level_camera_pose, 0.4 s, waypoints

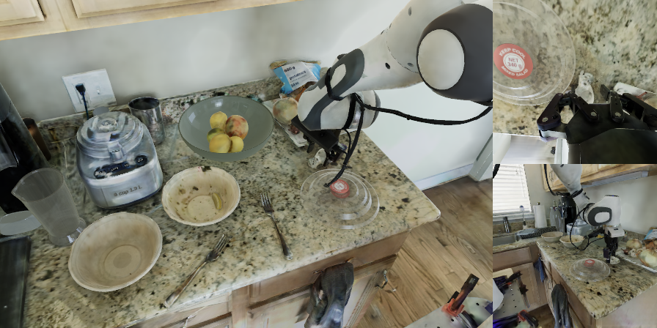R 221 717 774, -7 99 9, -64 -12 76, 64. Camera 741, 0 69 72, 100 0 0
R555679443493599509436488576064

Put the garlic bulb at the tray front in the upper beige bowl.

R555679442493599509436488576064
